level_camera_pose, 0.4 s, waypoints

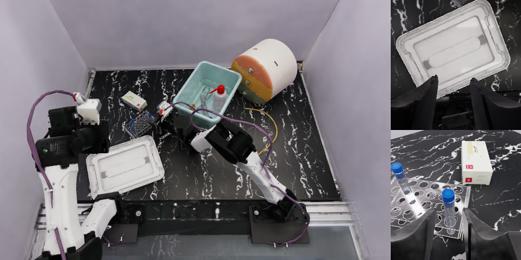R -204 888 580, -82 -2 57, 57 1 82, 32. L -312 684 355, 6 76 65, 100 -3 -5, 39. Camera 949, -1 86 50, 100 1 0
R449722395418498557557501582032 L422671339506576565600497495039

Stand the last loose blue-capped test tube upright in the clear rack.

R453705390421498561561502579033 L432681351519570569597496478039
